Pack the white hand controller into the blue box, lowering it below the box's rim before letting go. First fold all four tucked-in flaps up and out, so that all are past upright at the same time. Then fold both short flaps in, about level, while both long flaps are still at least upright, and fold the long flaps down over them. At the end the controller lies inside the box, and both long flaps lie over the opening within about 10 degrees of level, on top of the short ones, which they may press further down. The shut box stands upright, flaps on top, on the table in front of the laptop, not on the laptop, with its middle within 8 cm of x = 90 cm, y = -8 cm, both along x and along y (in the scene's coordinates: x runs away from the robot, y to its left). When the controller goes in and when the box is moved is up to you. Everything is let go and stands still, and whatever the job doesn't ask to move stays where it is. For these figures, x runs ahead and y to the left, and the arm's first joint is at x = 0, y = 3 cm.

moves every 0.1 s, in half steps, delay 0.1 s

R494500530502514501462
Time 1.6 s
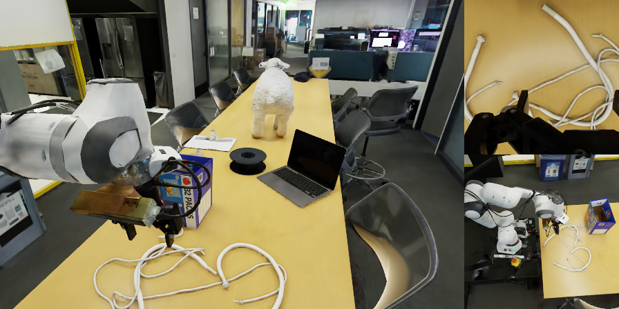C526 R459609364503600503403502525088e432502252

R488502559504528499462
R486500565504528499464
R482500585504534499475
R482500597504540499485
R487500588504536501495
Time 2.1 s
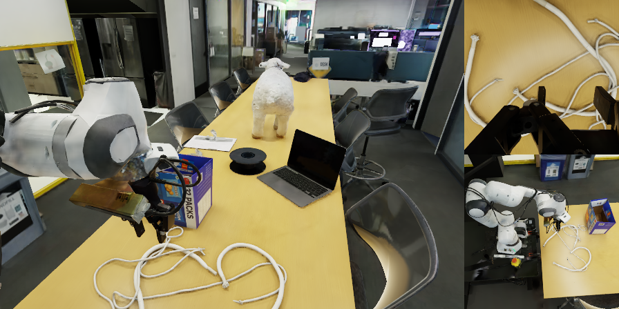C526 R457610371505600505407503537053e433501257

R485502594504538501500
R487502601506542502500
R489500589506536502500
R487500595504538501500
R488500599504542499500
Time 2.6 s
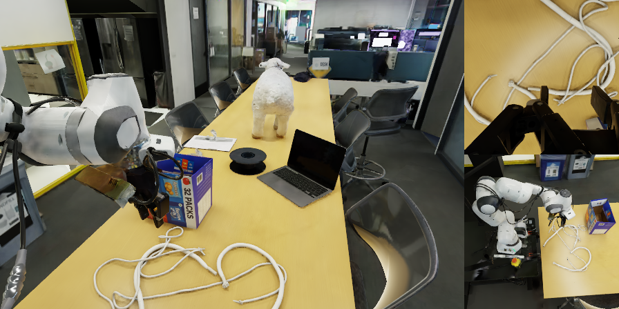C526 R454610385506600507418501557050e434499270

R491498588504536499500
R493500595505538497500
R493500601505540497500
R495500589505536497500
R493500597505538497500
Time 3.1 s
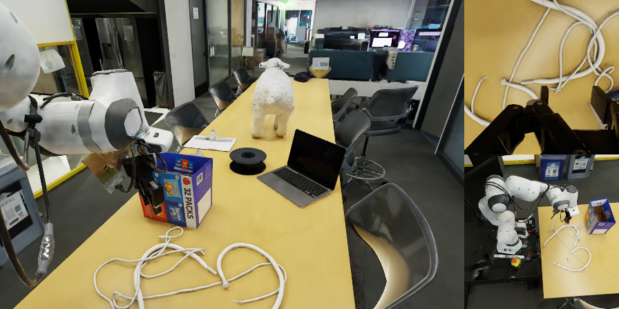C526 R450610398507599508433499574050e437499282

R491502602505540497500
R495500589505534497500
R491500594505538497500
R492500599505542497500
R493498584503536497500
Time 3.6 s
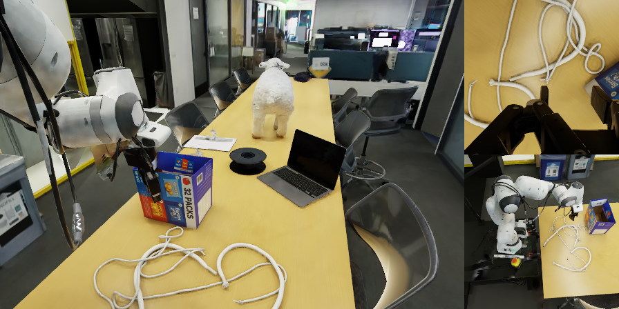C526 R448611413510599511451496587050e440501295

R489500589503538499500
R488500593501540498500
R488498580501534498500
R485498588501538498500
R485498594501542498500
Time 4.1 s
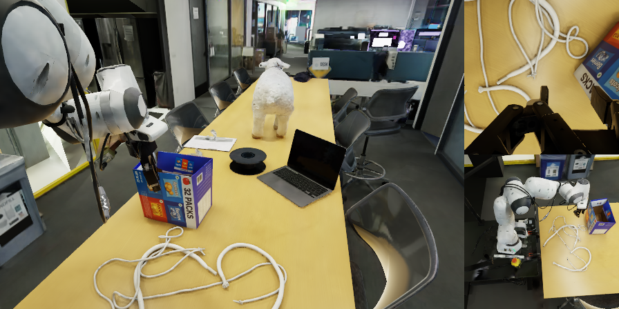C526 R445611427513598512471492595050e443505307

R490498581501536498500
R489498589501538496500
R491500594501542496500
R495498583501536496500
R491500588501536496500
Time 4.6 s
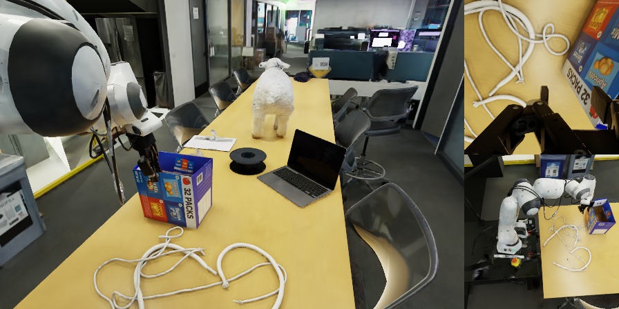C526 R442611440515598511493490599050e445512319

R495500585501536496500
R495498583501536496500
R497498564501528496500
R500498557501524496500
R502496549500522494500
